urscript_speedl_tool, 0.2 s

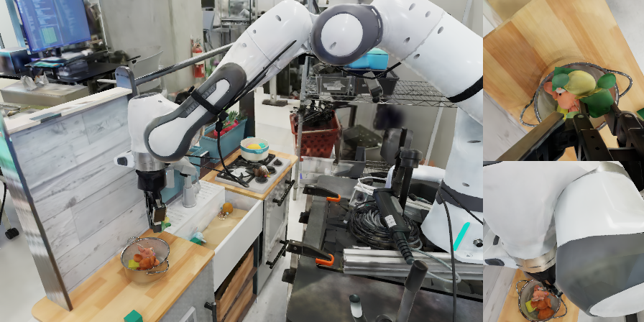R -225 575 727, -1 99 -13, 47 -12 -88, 21. Camera 715, 0 47 89, 100 0 0

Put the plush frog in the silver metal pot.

speedl(in_tool([-0.070, 0.004, 0.095, -0.01, -0.06, -0.11]), a=5)
rq_move(255)
